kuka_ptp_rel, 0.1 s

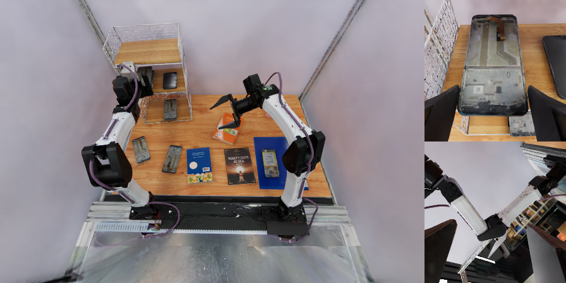R joints 22 113 112 -62 -57 78, 340 2 300, -6 87 -49, -68 -39 -61, 83. L joints 8 96 78 11 2 1, 536 376 303, 99 10 -13, 10 -99 0, 76. Camera -114 11 864, 51 2 -86, 2 -100 -1

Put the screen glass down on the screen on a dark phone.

R: GRIP(84.0)
L: PTP_REL {A1 -0.13, A2 0.06, A3 -0.07, A4 -0.16, A5 -0.30, A6 -0.03}
L: GRIP(61.7)
